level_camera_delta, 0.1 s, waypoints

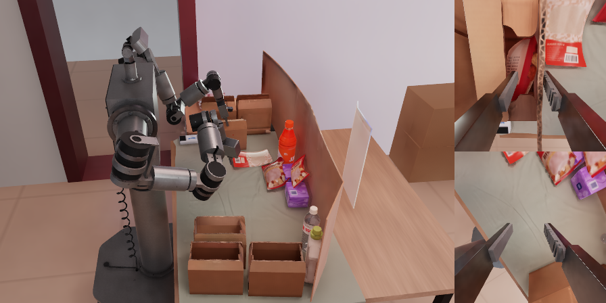R -4 1062 1478, 15 94 31, 90 0 -43, 40. L -2 1163 1986, 25 97 4, 15 0 -99, 29. Camera 1347, 0 56 83, 100 0 0

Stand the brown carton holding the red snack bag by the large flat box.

R497500501500500500499 L498494520500501500499
